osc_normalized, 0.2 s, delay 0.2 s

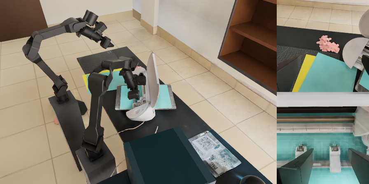R 368 -52 58, 27 -18 -95, -54 -84 1, 48. L 356 235 281, 77 2 -64, 2 -100 0, 85. Camera -116 -765 834, 43 62 -66, 82 -57 0

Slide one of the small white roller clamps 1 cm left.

[0.019, 0.030, -0.001, 0.000, 0.000, 0.000, -0.11, 0.000, 0.000, 0.000, 0.000, 0.000, 0.000, -0.99]
